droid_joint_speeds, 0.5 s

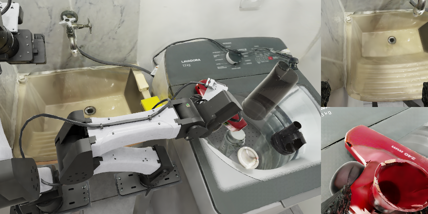R joints -86 36 33 -37 -39 -29, 121 -350 390, 66 -55 -51, -63 -77 1, 57. L joints 3 67 94 -81 5 5, 249 144 530, 58 -5 -81, -8 -100 0, 94. Camera -249 1 921, 57 -29 -77, -29 -95 14

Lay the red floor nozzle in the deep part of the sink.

[0.00, 0.00, 0.00, 0.00, 0.00, 0.01, 0.40, 0.00, 0.00, 0.00, 0.00, 0.00, 0.00, 0.00]
